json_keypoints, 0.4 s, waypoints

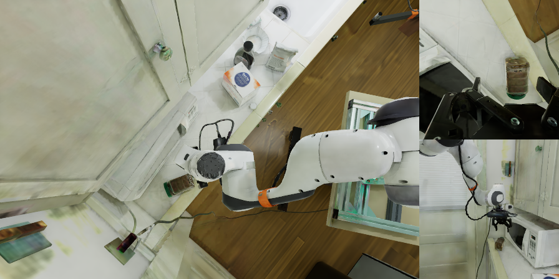R 666 176 188, 16 0 -99, -46 89 -8, 84. Camera 612 209 1201, 3 -14 -99, -98 -21 1
{"arm": {"points": [646.1, 175.8, 306.3, 689.4, 129.8, 191.8, 642.1, 221.9, 184.0]}}

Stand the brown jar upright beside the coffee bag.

{"arm": {"points": [691.6, 235.7, 258.5, 740.7, 204.7, 141.4, 684.1, 291.6, 140.6]}}
